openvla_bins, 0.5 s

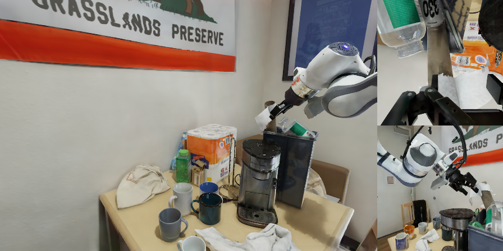R 390 -50 806, -13 48 87, -85 40 -35, 68. Camera 575, 0 -98 -21

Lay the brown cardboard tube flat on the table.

133 127 141 141 118 126 197
